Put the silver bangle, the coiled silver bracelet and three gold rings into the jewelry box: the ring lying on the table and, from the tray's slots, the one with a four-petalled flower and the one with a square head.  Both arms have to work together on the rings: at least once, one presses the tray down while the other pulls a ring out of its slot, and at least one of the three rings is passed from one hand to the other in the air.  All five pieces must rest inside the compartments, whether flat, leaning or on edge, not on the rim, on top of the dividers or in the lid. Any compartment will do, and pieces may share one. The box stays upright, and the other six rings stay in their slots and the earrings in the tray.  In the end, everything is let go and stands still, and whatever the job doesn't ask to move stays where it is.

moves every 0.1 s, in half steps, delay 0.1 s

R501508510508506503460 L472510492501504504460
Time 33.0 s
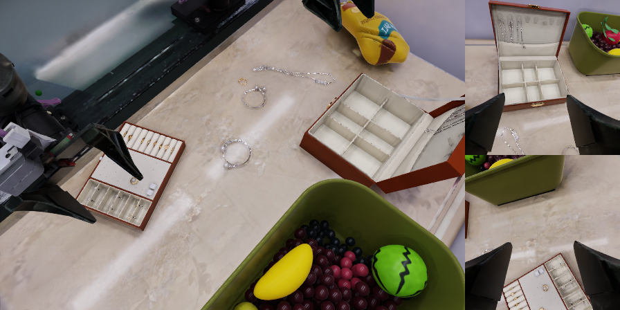C563 R459608284568540439428525435087 L558598368556518419421482441088

R503514521517512507460 L444520485502508509460
R504514520517512507460 L443520486504508510460
R506504522518518506461 L430516484502508511460
R506492516518524503466 L432512485502506511460
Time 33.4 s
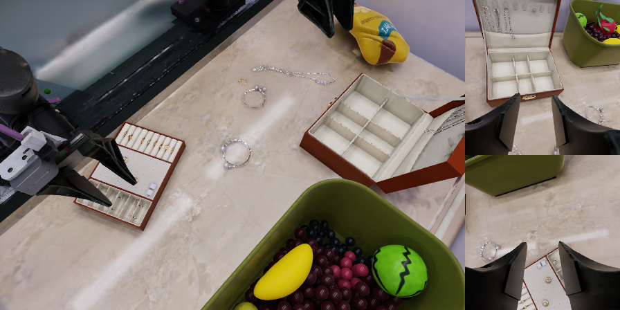C563 R459613288565547441426525438037 L551602365551522417419482445037

R507488520521528503481 L420520484502506514472
R505480512516524500500 L438518490502504511494
R502486511517526501500 L442518492502502514500
R500492513518526503500 L441520490502502514500
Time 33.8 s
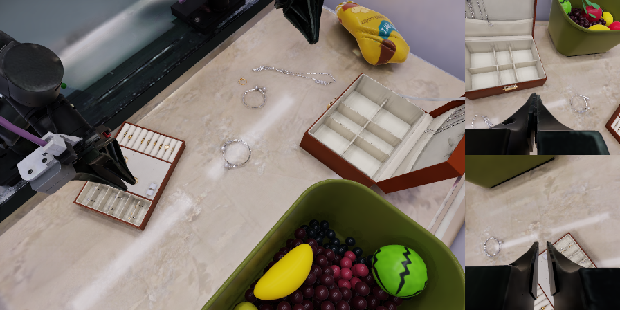C563 R460616292558557442420527447011 L539605362545526415416479450000

R506496522521526506500 L426524485503504516500
R505490515515522503500 L439518487500504513500
R502490514517524504500 L443516489500502513500
R500492516517526504500 L443516489500502513500
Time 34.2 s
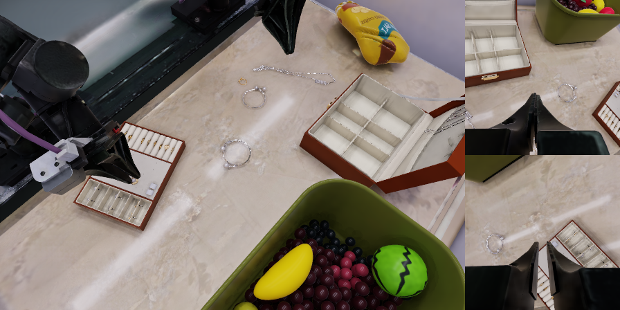C563 R460619295551566444415529456011 L528609359539532413415475453000

R506494522521528506500 L426520485502504517500
R504492517514522504500 L440514489500504513500
R502494517515524505500 L444514490500502513500
R500494518517524504500 L443518489502500514500
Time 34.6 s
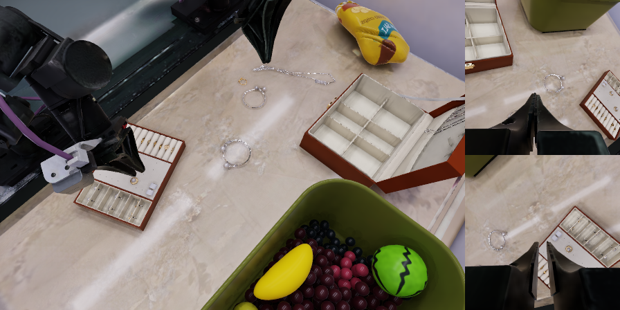C563 R461621299543574448410529467011 L517613356532536412414472457000

R506496522519526507500 L427524483502502517500
R504494517515522505500 L443520486502502514500
R503496521517522507500 L449528486503500513500
R504500529518522506500 L447528485503498513500
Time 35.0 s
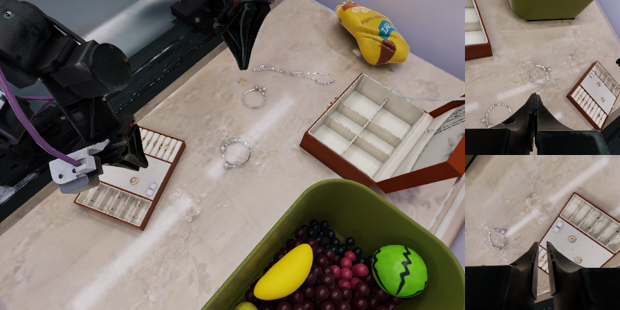C563 R461623302534580451406527479011 L506615354526539411414468461000

R507502536522522507500 L429530479503502513500
R508500530520518504500 L443520483500502513500
R506500532521518506500 L449516481499498511500
R506502537522520504500 L446512478496496511500
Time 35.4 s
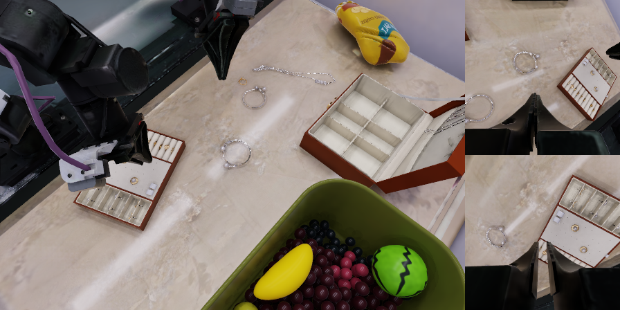C563 R462626306526586456404524490011 L496621352520544413414465463000

R510506545525522507500 L430516471496498514500
R509502537521516506500 L442508473495500512500
R506502537522518507500 L450500469492498512500
R506502540524518506500 L446494465491496513500
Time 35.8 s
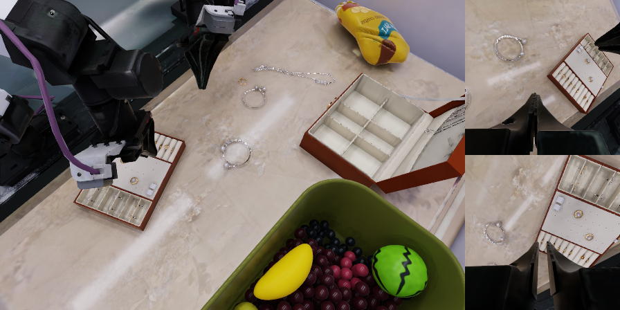C563 R462629311519591463402521500011 L485627351515549414414464464000

R508506546526520509500 L428496459491500513500
R507504539519516507500 L438488461489500512500
R506504540521518509500 L441478456486498515500
R506504540522518507500 L438474450485496516500
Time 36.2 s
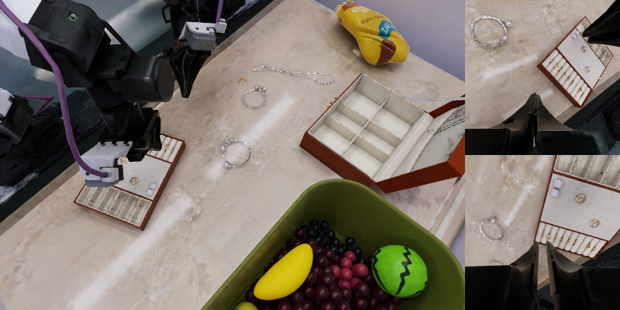C563 R463632316513595472402517510011 L475633350510553416414462466000

R508508546526522509500 L423480445486498517500
R506504537522516507500 L437480454488500513500
R505508533522516510500 L442484455489500515500
R504508529521516509500 L451482455487498516500
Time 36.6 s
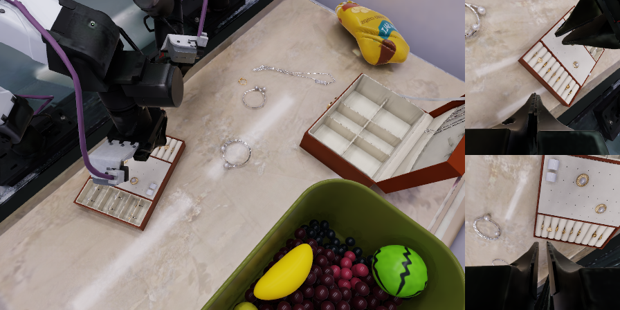C563 R464635321508598481403512520011 L465636347506554416415459468000

R505512527521516509500 L445486452489498518500
R502512524519516507500 L445488458490500516500
R503506519517514507500 L453482461489500515500
R503508513515512505500 L466480461487500516500
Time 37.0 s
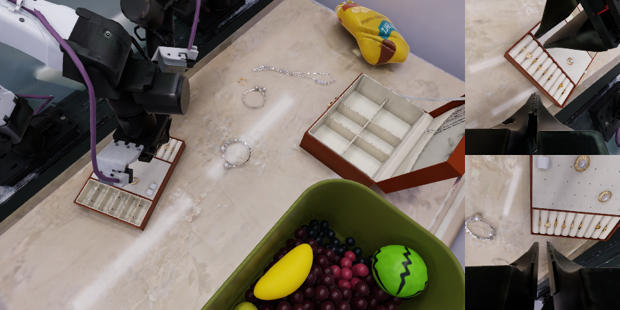C563 R465638325504599490404506526011 L459640344502556417416456468000

R502510509512510505500 L476482460487502516500
R502510506510510505500 L479484463489502515500
R500510503510510505500 L480484465490504516500
R500512503510508505500 L483482465490504516500
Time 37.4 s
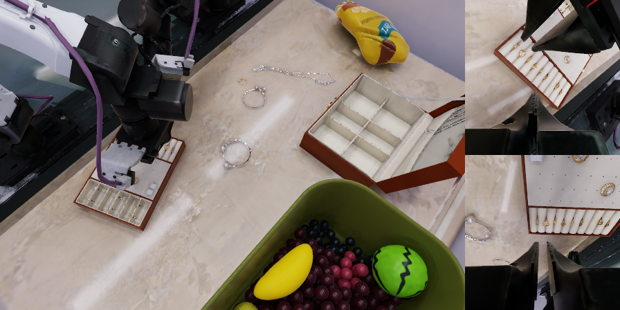C563 R465640326501600495405503530011 L456643343499556417417453469000

R498514501510508505500 L486482462490504516500
R496514501508508506500 L487482464492504515500
R493512504505506506500 L487478466491502513500
R491508502505506506500 L488472468489500512500
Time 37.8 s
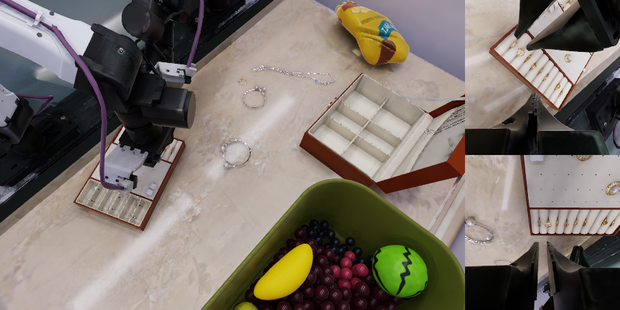C563 R466642326501600498405501532011 L456645342495557418418451470000

R490506504502504506500 L489468469488500510500
R489506502502504506500 L491468471488500508500
R489506502501504507500 L492470472488498508500
R487506500501504507500 L494470471490498506500
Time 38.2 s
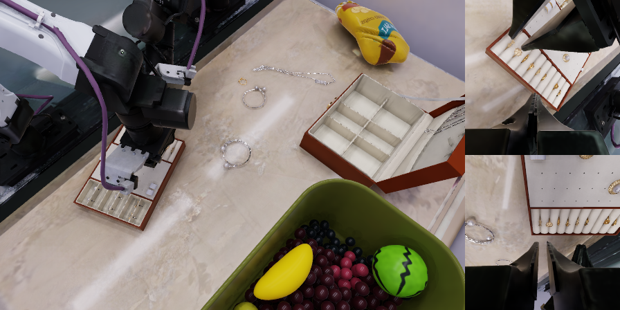C563 R466642326501600499406502533011 L455645341494556418419449472000

R489504502501502507500 L495474476491498505500
R490504501 L497482481494498505500
R490502501 L499492493
R490500501
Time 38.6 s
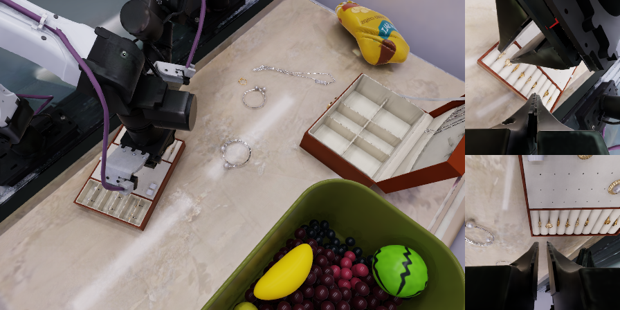C563 R466643326500600499406501534011 L454641338493552415420446473000

R493500501 L500504503
R494500500 L500504503
L500504503
L500502503
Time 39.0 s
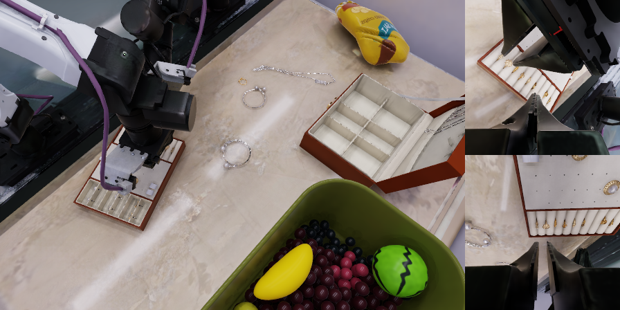C563 R465643327499600500406499534011 L454641337493552415421445473000

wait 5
R500512503 L486516502
R497526505 L472526501
R495536507 L472532501
R501540507 L480524499
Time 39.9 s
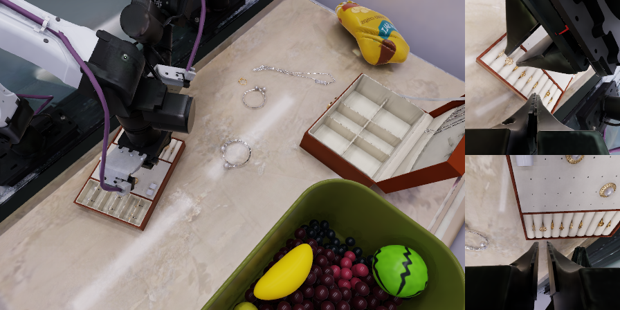C563 R463645327497600500406497534011 L453644338493554416420446472000

R511530504499502493500 L493504492494498500500
R517520501499502490500 L499496490493496501500
R518510503499500490500 L501496492494496500500
R517506501499500493500 L503500495496496498500
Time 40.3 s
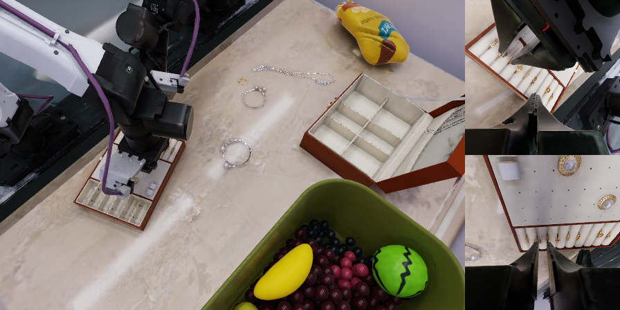C563 R462649327496600500406496535011 L450647338491554416420446473000

R515504503499500493500 L502500496
R513504502 L502500496
R513502502 L502502496
R511502504 L503504497
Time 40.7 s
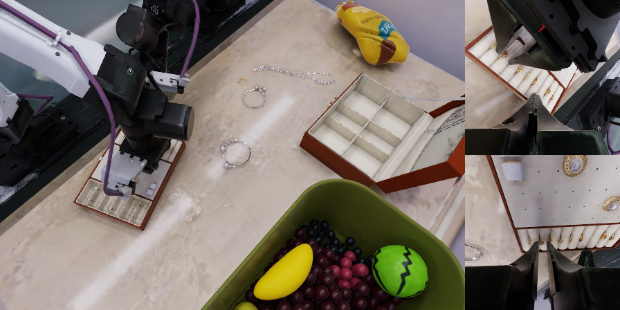C563 R463650327497600500406497535011 L450647338492554416420446473000

R510502502 L503506497
R505502503 L502508499
R503502503 L503512503
R501502504 L504516507
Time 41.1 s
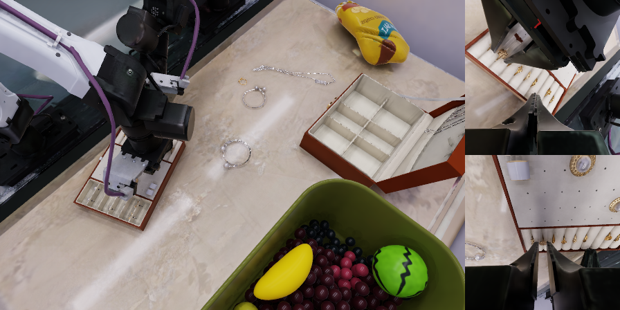C563 R464650327499600500406499535011 L450648337492553416420446473000

L504518510
R501502502 L506524516
L507524518
R500504500 L507520518
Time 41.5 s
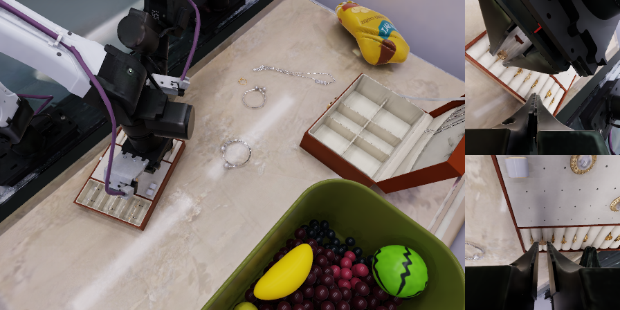C563 R464651327499600500406499535011 L450648337492552415421445474000

R497506500 L507520518
R497508500 L507520518
R497508500 L507522518
R500508500 L507522518
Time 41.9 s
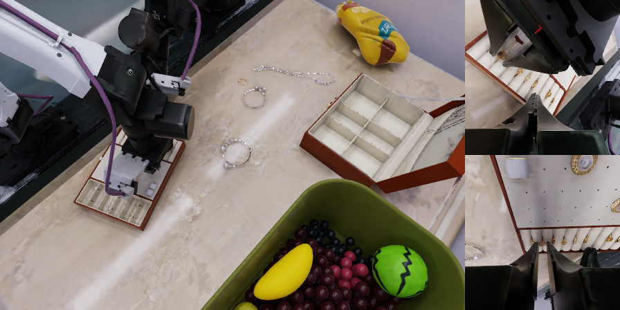C563 R464651327499600500406499535011 L450648337492551414421444474000

R499510498 L507522515
R499512498 L507522515506500495500
R499512498 L506522513507500496500
R499512498 L506522513507500496500
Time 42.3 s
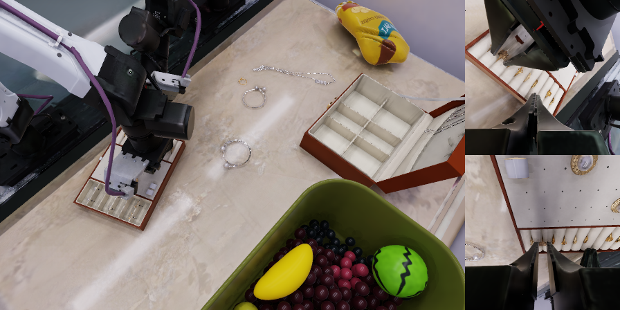C563 R464651327499600500406499535011 L450648337493549413422443475000

R499512498 L506522513507500496500
R499512498 L506520513509500495500
R499512498 L505520512509500495500
R499512498 L505520512509502495500
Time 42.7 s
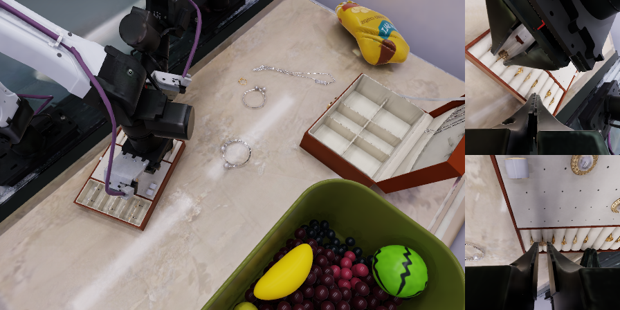C563 R464651327499600500406499535011 L450648337493549413422443475000

R499512498 L505520512509502495500
R499512498 L505520512509502495500
R499512498 L505518512507502496500
R499512498 L505516509507502496500
R499512498 L504516510507502496500
R499512498 L502516509507502496500
R499512498 L501514510507502496500
R499512498 L502514509506502498500
R499512498 L502514509506502498500
R499512498 L502516509507502496500
R499512498 L501514510506502498500
R499512498 L501514510506502498500
R499512498 L502514509506502498500
R499512498501500502489 L504516510506500498500
R499512498501500502489 L503520513507500496500
R500512497498500501494 L502522514506502498500
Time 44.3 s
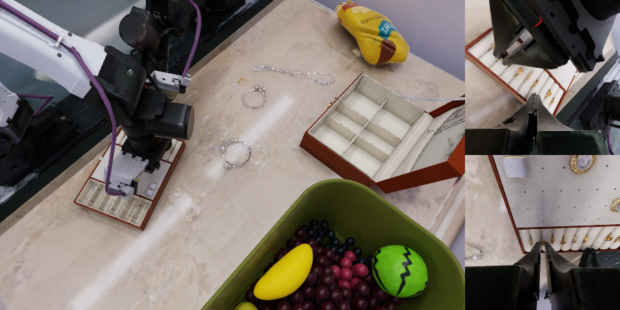C563 R464651328499600500406499535003 L450648337493549413422443475000

R497512497 L503524516506502498500
R499504498 L505524515506500498500
R499496498 L505524515507500496500
R500492497 L505524515507500496500
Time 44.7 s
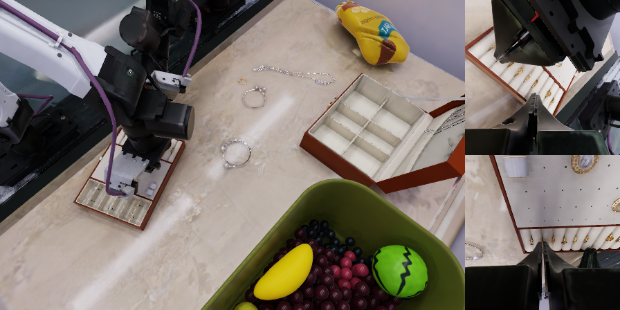C563 R464651328499600500406499535001 L450648337493548413422443475000

R500488497 L505524515507500496500
R500484497 L505524515507500496500
R500480497 L505524515507502496500
R500476497 L505524515507502496500
R502472496 L505524515507500496500
R502468496 L505524515507500496500
R502464496 L505524515507500496500
R502460496 L505524515507502496500
R502454496 L505524515507500496500
R502446496 L505524515507500496500
R500440497 L505524515507500496500
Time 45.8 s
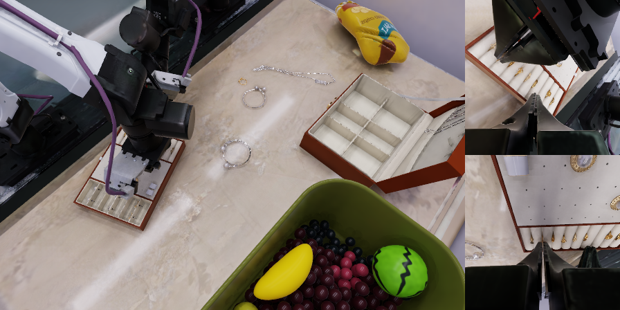C563 R464650328499600500406499535001 L450648337493548413422443475000

R502444496 L505524515507500496500
R500450497 L505524515507500496500
R502456496 L504512507507500496500
R503458497 L503504503507500496500
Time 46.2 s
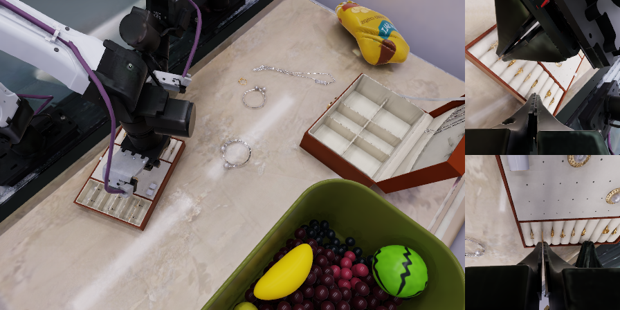C563 R464648328498600501406498535001 L450648337493548413422443475000

R502458496 L502496499507500496500
R502458496 L500490494507500496500
R500462497 L499486493
R500476497 L499484493
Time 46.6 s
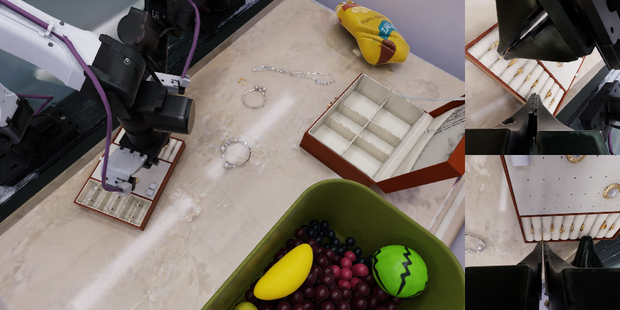C563 R464645327498600500406498535001 L450648337493551414421444473000

R499492498 L498478491
R499502498 L496472490
R500504497 L495466488
R503504497 L494466487
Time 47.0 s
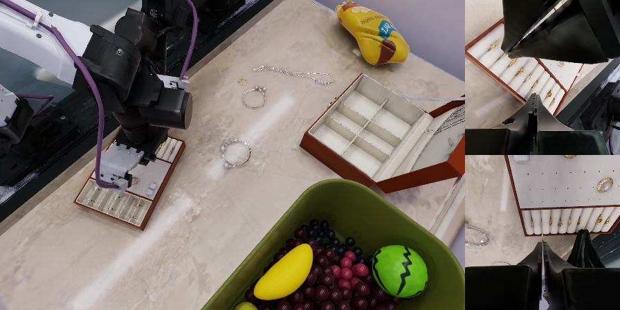C563 R464642327499600500406499535001 L450648337494553416421446472000

R504504499 L494466487494502502500
R504504499 L494466487493502504500
R504504499 L494466487490502504500
R504504499 L495464485490502504500
